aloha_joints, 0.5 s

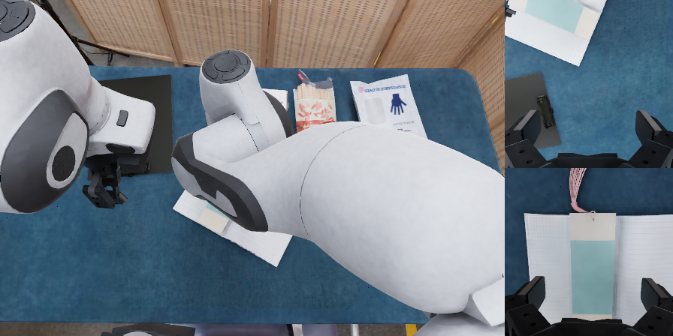R joints 40 16 -3 -123 1 139 12, 456 89 132, 0 -1 -100, -36 -93 1, 85. L joints 1 -39 0 -153 0 113 44, 333 251 309, -1 0 -100, -100 -3 1, 85. Camera 152 21 841, 38 4 -93, 12 -99 1
[0.014, -0.689, -0.007, -2.667, -0.006, 1.967, 0.770, 1.00, 0.698, 0.286, -0.056, -2.146, 0.022, 2.425, 0.214, 1.00]

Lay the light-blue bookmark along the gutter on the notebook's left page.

done
